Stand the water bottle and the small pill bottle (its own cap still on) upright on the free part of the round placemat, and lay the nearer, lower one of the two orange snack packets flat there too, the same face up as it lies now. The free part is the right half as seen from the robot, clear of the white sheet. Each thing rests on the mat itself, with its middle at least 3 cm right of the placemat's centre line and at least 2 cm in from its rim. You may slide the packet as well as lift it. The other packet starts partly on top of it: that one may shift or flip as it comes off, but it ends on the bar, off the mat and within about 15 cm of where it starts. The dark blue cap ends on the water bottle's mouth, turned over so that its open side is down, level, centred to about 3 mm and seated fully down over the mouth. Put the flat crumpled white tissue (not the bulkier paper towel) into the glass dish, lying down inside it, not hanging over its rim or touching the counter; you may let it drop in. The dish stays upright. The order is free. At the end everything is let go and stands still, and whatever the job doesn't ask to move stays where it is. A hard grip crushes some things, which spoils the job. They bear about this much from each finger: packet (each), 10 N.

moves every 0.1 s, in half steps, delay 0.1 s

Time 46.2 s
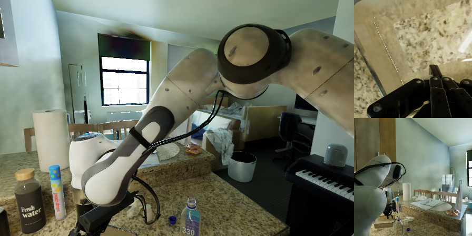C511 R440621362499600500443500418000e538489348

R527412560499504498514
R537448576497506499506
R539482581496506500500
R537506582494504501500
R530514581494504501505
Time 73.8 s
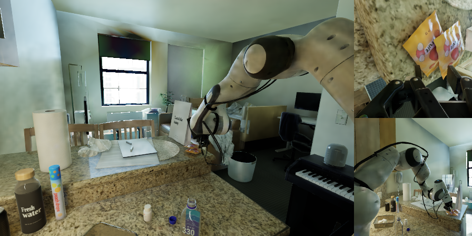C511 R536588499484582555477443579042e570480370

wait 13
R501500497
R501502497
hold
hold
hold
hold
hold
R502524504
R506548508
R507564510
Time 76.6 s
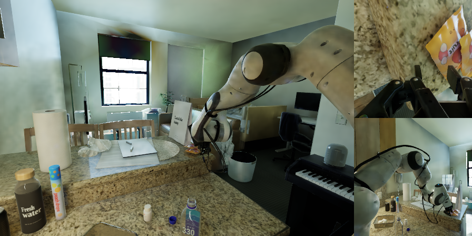C511 R538598497486584552477446581042e570484373

R484510556507498501500
R483508560507498501500
R484512562
R485514564
R486516561
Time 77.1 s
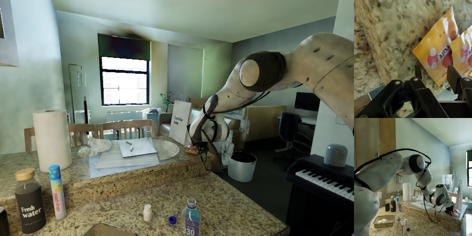C511 R536598503485583554477444580042e570488375

R487516559
R488514551
R488514545
R491514537
R492514530
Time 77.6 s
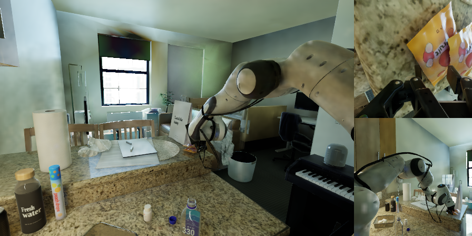C511 R535599508485583554477444579042e569493377

R495514527
R496512524
R499510512
R502506499
R504490489
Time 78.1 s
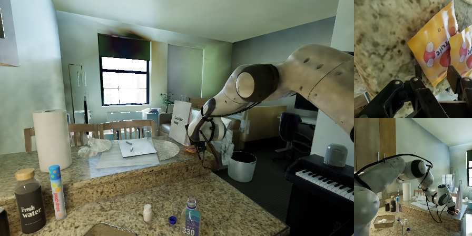C511 R535600510485583554476444579042e569495378

R505474482
R505448482
R504422480
R485414496500504500489
R464418508497508499489
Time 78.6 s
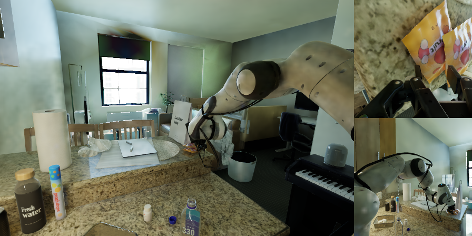C511 R535595510485582555477443579040e569493377

R449440514495510498477
R442462522497510499486
R449480528497508499486
R458492532500508500486
R467498535502506499489
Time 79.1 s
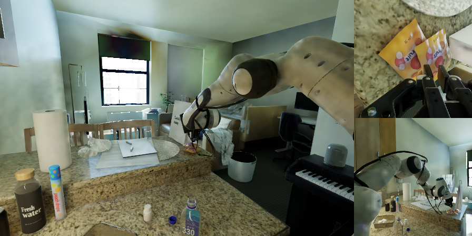C511 R527585512488584553481446582015e564491374

R473500532502504499493
R473498528
R478496523502502499500
R477494522502502499495
R476494520502504499495
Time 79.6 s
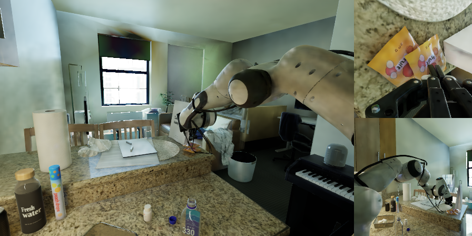C511 R524585515490585552484447583005e562497375

R474494521
R477496517
R482496513
R487498510
R490498507
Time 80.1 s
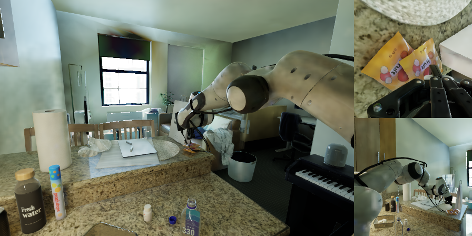C511 R521585517491585553485447583000e562500376

R492496506
R491496504
R491496504
R495498502
hold
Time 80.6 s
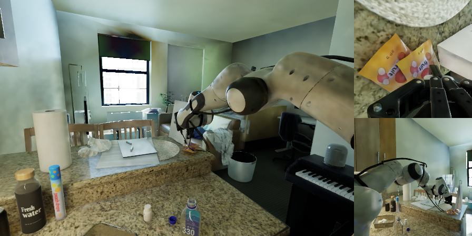C511 R521584518491584553485446583000e561501376

hold
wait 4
R493508494501488502500
R487516491503478503500
R481526487507462506500
R481532482511452506500
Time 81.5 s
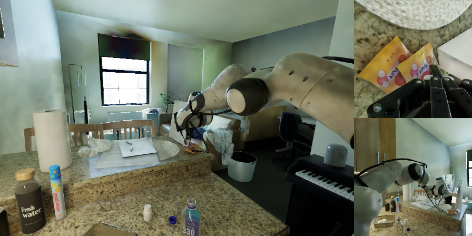C511 R519586518489584553481446582000e562501377

R485534481512450508500
R485528476511450506500
R482526475511454506500
R480524476511458504500
R484532479510470502500
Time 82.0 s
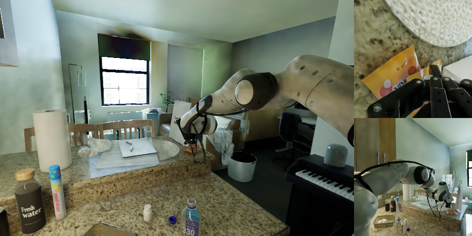C511 R517593516471581552462441571000e570503381

R486540484508480503500
R488530488507486501500
R489518490507490501500
R490504493506492499500
R491494495506494499500
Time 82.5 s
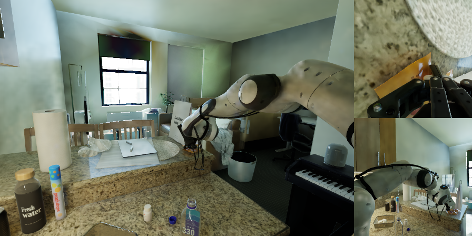C511 R516600514466580550457439567000e574505384

R502492505504494500500
R514492516504494500500
R524494524504496500500
R530496532
R524498529
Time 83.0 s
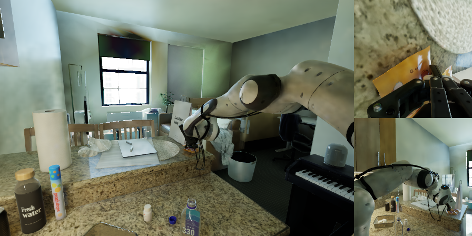C511 R518599516466579551456439565000e575506384

R515500524
R506498517501494502500
R501494511501494502500
R497476508
R495458504
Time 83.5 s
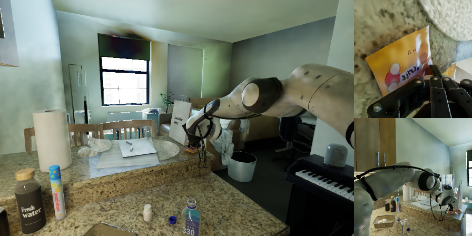C511 R522598520465578552456438565000e578508385

R514452498499496498500
R536454492496496495500
R563466484491498495500
R584480477488498492500
R594492470488498492500
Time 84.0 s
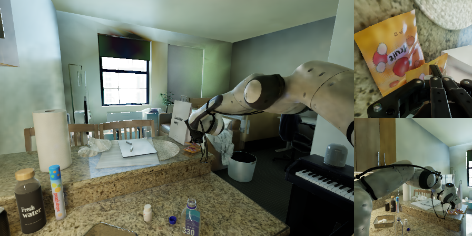C511 R528592523466578552457438565000e580505385

R590496466488498492500
R563496465490496493500
R550496464490496493500
R539494465491496495500
R535494466491496495500
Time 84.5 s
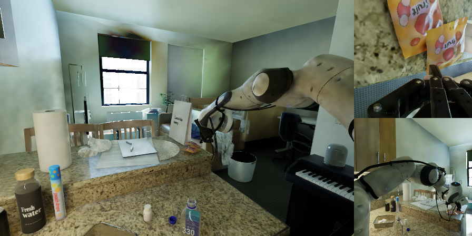C511 R543593522470582549456442569000e586500386

R530494469492496497500
R522500470494496496500
R515506471494494496500
R510510474495494498500
R508510474495494498500
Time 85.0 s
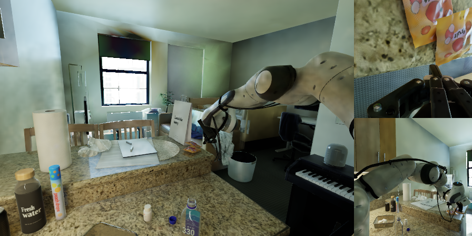C511 R548594521471583547456444571000e588498385

R505510478497496497500
R502512479
R500514480
R499510483
R499506487
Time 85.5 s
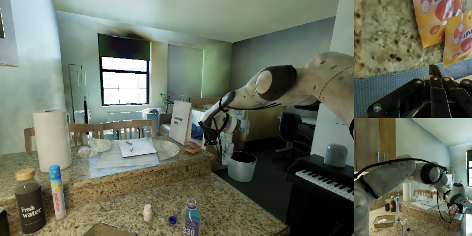C511 R549596520471584546456446571000e588498385

R499502489
R499502489
R499500489
R499500489
R498500490
R499498492
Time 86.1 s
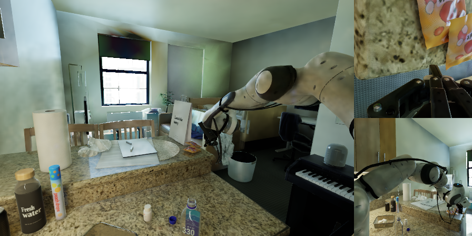C511 R549597519471584545455446571000e588498385

R499494494
R498492496
R498492496
R499494498
hold
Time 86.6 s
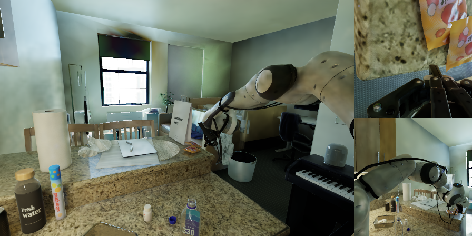C511 R549597518471584545454446571000e588498385

hold
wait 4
R496516502
R495532502
R491542509501502502500
R487550515
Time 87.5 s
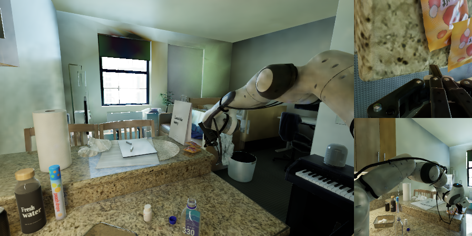C511 R549598517471585545454447571000e588498385

R481540526
R475526538
R471512546
R467508548
R476508539
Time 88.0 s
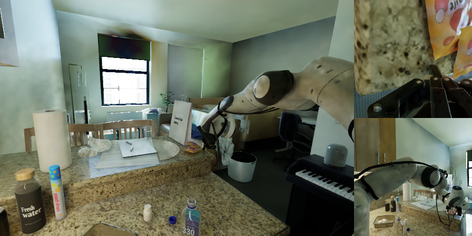C511 R546602519470584545455446571000e587503386

R485510531
R493512523
R495512518497506497500
R484512507497506497500
R472504502
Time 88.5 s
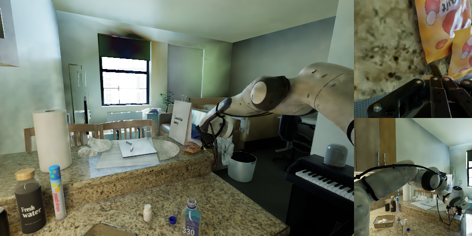C511 R544603522470584545455446571000e586507387

R461504491
R458504484
R458504480
R460506474
R463506471
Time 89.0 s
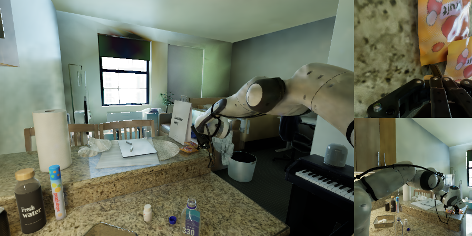C511 R537603520470584545455446571000e582507386

R463506466
R463506462
R464506459
R474506463
R478506466
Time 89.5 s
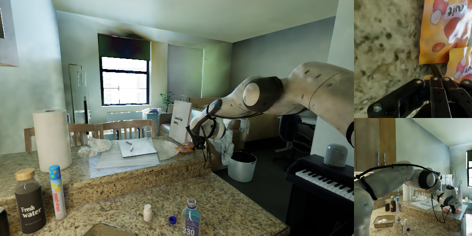C511 R530603517470583546456445571000e578506385

R482506466
R483506468
R483506468
R487506471
R487506471
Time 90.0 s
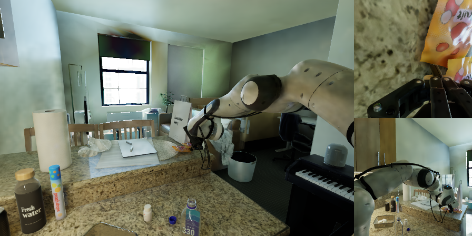C511 R526603515471584546456445571000e576505384

R487506471
R485506472
R488506473
R493506475
R496506477
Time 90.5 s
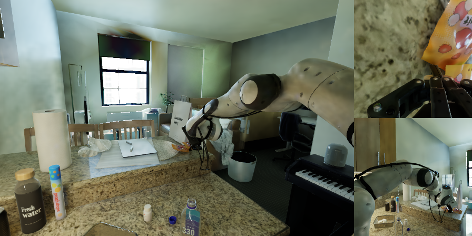C511 R524603514471584546456445571000e575504384

R499506478
R499506478
R499506478
R500506480
R500506480
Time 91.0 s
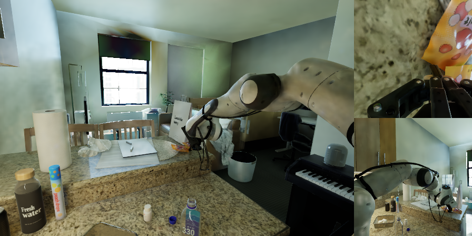C511 R524603514471584546456445571000e575504383

R501506484497510499500
R503504488497520499500
R505504491498530496500
R506504495498536496500
R508504499499536498500
R510504502500536500500
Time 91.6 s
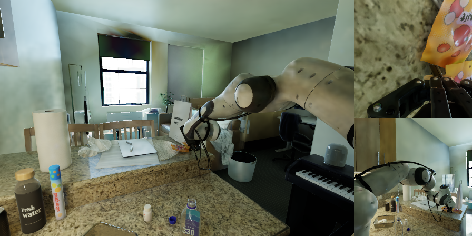C511 R524603514478584549465446577000e570504382

R511504504500534500500
R510504507500530500500
R510504508498526501500
R509504511498524501500
R508504512499516503500
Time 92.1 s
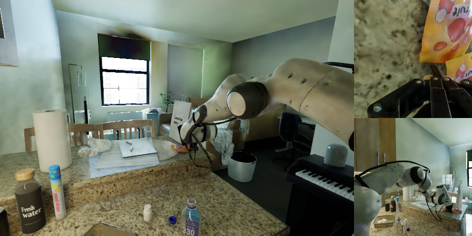C511 R525603514488584553480446582000e563505378

R505504511501510502500
R502504510
R501504508
R487504506
R474504505
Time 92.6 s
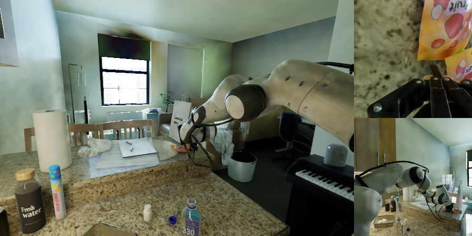C511 R526603514491584553484446583000e561506378

R460504503
R449504499
R445502499
R445500499
R465482501500490500500
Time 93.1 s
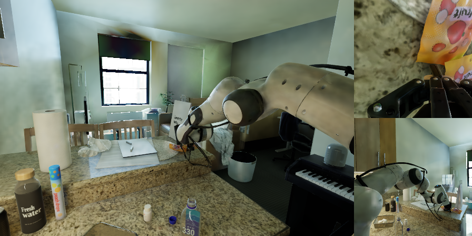C511 R520603514491584553485446583000e559508377

R488462503501482502500
R496446495501472502514
R495430485503466503509
R474430463504460505524
R458438442503460503515
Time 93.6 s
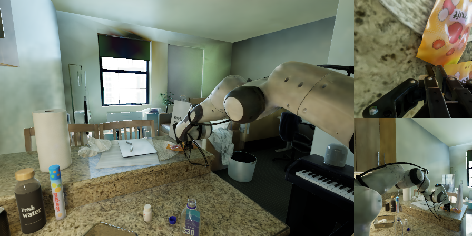C511 R517600514485584552476446580013e561507378

R457452440503468501514
R458462438503472501518
R464466444504474500513
R471470450504476500511
R483470464504480500500
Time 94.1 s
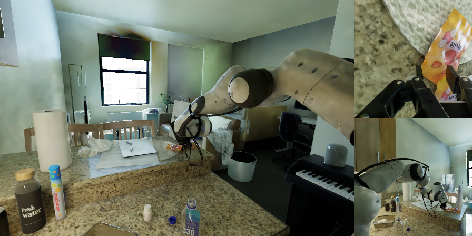C511 R509596507475583549464445575040e563499377

R491476471504484500505
R494482476504486500505
R495488480504488500500
R494490481504488500500
R495484485506490499500
